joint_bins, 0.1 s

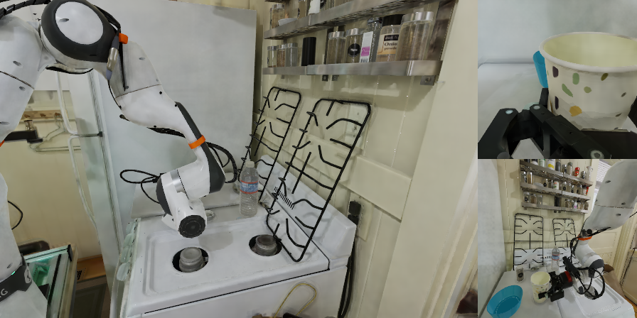R joints 32 32 -23 -138 113 92 15, 469 297 90, 20 97 -14, 98 -20 1, 74. Camera 256 -550 508, 44 83 -34, 89 -46 2

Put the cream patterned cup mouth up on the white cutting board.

128 128 128 128 128 128 128 219
